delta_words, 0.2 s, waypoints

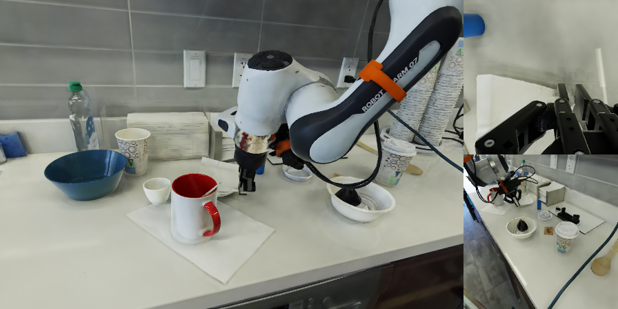R 57 366 562, -2 94 34, 5 34 -94, 11. Camera 395, 3 44 90, 100 -8 0

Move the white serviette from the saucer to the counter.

R close 11
